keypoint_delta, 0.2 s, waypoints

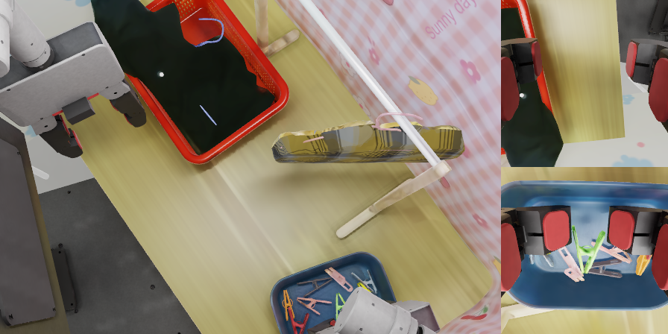R 201 1125 -89, -1 100 0, -94 -1 -33, 16. L -273 962 269, 4 100 -8, -91 0 -41, 106. Camera 1187, 0 98 20, 100 0 0

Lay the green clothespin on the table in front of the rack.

R501485500490500497506500503 L500500500
